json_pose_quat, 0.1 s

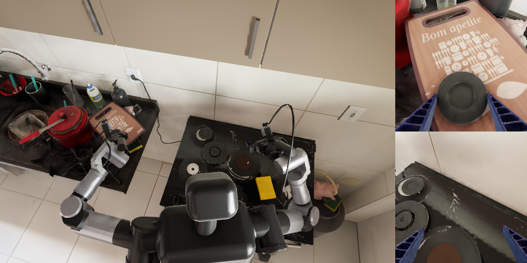R 436 -317 176, 78 23 -58, 26 -97 -3, 103. L 561 419 140, 77 23 -60, 30 -95 3, 69. Camera -141 22 1251, 52 -4 -85, -10 -99 -2
{"right": {"position": [0.436, -0.317, 0.176], "rotation": [0.075, -0.881, -0.109, -0.455], "gripper": 0.103}, "left": {"position": [0.561, 0.419, 0.140], "rotation": [0.057, -0.882, -0.144, -0.445], "gripper": 0.069}}

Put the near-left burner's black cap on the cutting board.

{"right": {"position": [0.435, -0.317, 0.174], "rotation": [0.074, -0.882, -0.110, -0.453]}, "left": {"position": [0.561, 0.420, 0.129], "rotation": [0.057, -0.883, -0.145, -0.443], "gripper": 0.056}}
